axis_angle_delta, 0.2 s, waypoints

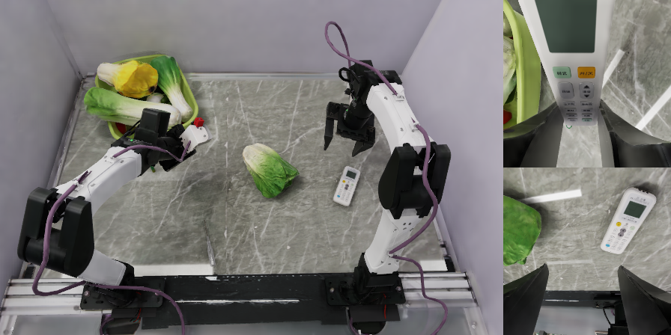R 356 -264 156, 13 8 -99, -18 -98 -11, 78. L 357 186 121, 54 -38 -75, -81 -47 -34, 35. Camera -186 11 961, 51 -3 -86, -2 -100 3

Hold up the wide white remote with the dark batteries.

right position: -1.3 -4.8 -4.2; rotation: -0.27 0.57 -0.78 13.5; gripper: 7.9
left position: -3.9 4.0 -3.0; rotation: 0.40 0.85 0.35 23.2; gripper: 0.0
